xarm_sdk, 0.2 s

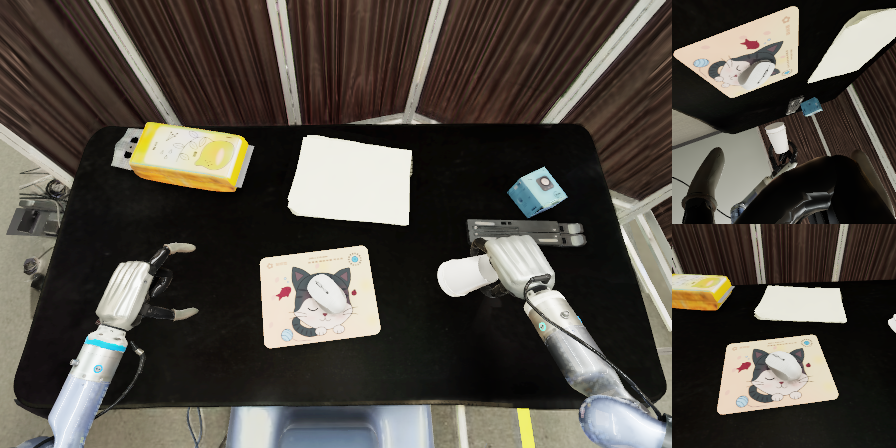R 405 -285 170, 3 41 -91, 97 22 12, 57, tips -19 87 127, -34 132 142, -31 77 86, -48 80 77, -59 83 58. L 369 250 204, 24 -84 -48, 94 7 35, 99, tips 12 73 135, 24 163 139, 27 84 83, 38 88 64, 54 84 56. Camera 223 -20 854, 37 2 -93, 2 -100 -1
right.set_servo_cartesian([405.1, -284.9, 169.7, 172.3, -22.8, 105.5])
right.set_gripper_position(493)
right.move_thumb(-19.3, 86.9, 126.7)
right.move_index(-33.5, 132.1, 142.1)
right.move_middle(-30.8, 77.5, 86.2)
right.move_ring(-47.6, 79.6, 77.4)
right.move_little(-58.7, 82.6, 57.5)
left.set_servo_cartesian([369.3, 249.5, 203.7, 144.2, 53.7, 63.9])
left.set_gripper_position(836)
left.move_thumb(12.2, 73.3, 134.6)
left.move_index(24.3, 162.6, 139.0)
left.move_middle(27.1, 83.6, 82.7)
left.move_ring(37.8, 87.7, 63.6)
left.move_little(54.5, 83.7, 55.6)

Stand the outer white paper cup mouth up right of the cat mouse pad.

right.set_servo_cartesian([413.0, -278.9, 167.9, 168.7, -28.9, 108.5])
right.set_gripper_position(464)
left.set_servo_cartesian([377.0, 217.2, 203.8, 141.2, 59.3, 59.4])
left.set_gripper_position(762)
left.move_thumb(11.8, 76.0, 133.3)
left.move_index(24.9, 159.4, 139.9)
